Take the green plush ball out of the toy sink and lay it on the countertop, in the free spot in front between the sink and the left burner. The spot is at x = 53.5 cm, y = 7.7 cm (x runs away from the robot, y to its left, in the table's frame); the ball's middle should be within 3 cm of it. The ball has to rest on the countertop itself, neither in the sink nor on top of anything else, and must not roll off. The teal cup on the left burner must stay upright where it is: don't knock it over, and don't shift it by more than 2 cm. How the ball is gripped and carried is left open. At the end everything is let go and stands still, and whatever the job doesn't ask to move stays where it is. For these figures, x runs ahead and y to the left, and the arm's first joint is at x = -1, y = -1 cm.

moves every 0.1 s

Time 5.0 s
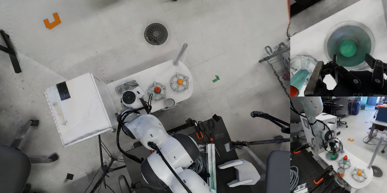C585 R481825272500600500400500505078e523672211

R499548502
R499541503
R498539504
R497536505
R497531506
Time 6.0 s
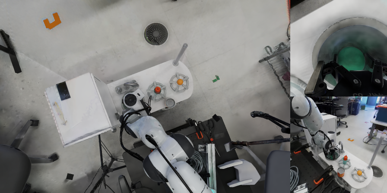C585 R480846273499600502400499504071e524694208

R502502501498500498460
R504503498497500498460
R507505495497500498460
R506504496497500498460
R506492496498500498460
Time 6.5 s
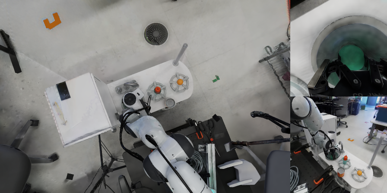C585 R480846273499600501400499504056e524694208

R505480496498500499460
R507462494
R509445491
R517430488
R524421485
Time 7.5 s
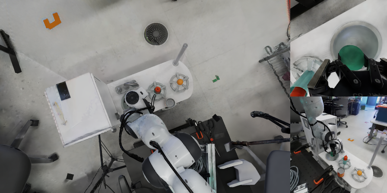C585 R486825272501600500400501507056e524670211

R503490489
R504495488
R504499488
R504503490
R503504495
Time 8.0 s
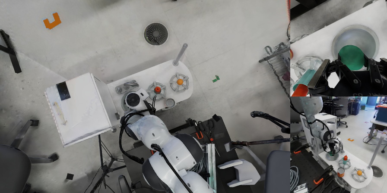C585 R487822269500600500400500505056e524665211

R501504499
R500503502
R499502503
R499502503
R499502503
R499502503
R499502503
R499502503
R499502503
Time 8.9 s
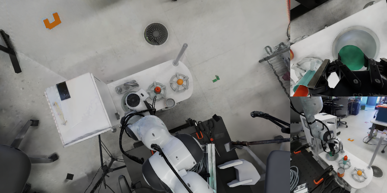C585 R487822268500600500400500504055e524665211

R499502502
R500503501
R501503501
R501503500
hold
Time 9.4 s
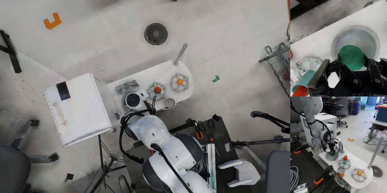C585 R487823269500600500400500504055e524666211

hold
hold
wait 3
R515498498
R529497497
R543498495
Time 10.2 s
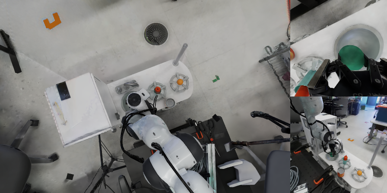C585 R490824269501600500400501505055e525666212

R551497493
R545495491
R539497490
R534501489
R522506489
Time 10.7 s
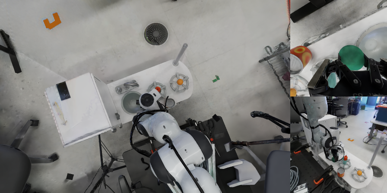C585 R507827269502600500400502506055e531666216

R514511490
R505511493
R500510494
R497506496501499502524
R496503499501499503524
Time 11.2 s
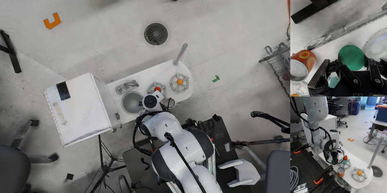C585 R510830266502600499400502506059e532668217

R496502500501499502524
R496502500501499502517
R496493499500499502509
R496485497
R496469494
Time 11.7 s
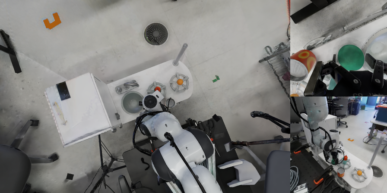C585 R510830267502600500400502506080e532666216

R496454491
R497435486
R498421481
R500434479
R502453479
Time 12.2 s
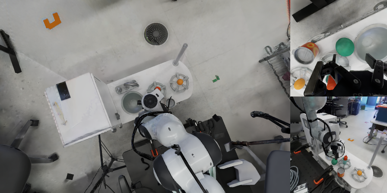C585 R508812268500600502400500506080e533653214

R504473479
R505487481
R504492483
R502493487
R501492491
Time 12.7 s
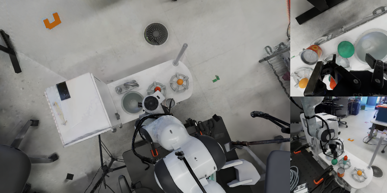C585 R509809264501600500400501506080e534647213

R499492495
R499494498
R500497499
hold
R500502500
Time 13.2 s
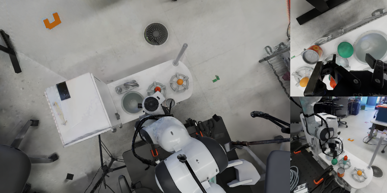C585 R509807262500600500400500505080e534645212

R500503501
R500503501
R500503501
R500502501
R499502502
R499502502
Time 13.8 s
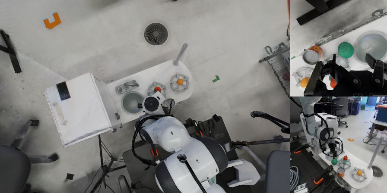C585 R509807262500600499400501505080e534645212

R499502502
R499502502
R499502502
R499502502
R499502502
R499502501
R500502501
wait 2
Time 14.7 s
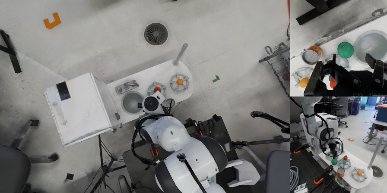C585 R509807263500600499400501505080e534645212

hold
hold
hold
hold
hold
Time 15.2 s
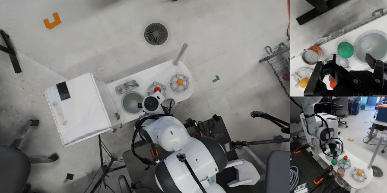C585 R509807263500600499400501505080e534646212

done
